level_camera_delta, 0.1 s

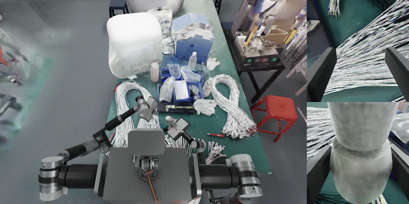R 115 1192 621, -49 38 79, 72 -33 61, 43. L 5 1128 627, 29 94 17, -41 28 -87, 44. Camera 1301, 0 84 55, 100 0 0

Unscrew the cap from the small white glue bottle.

R500500500500500500489 L575489486507522502501
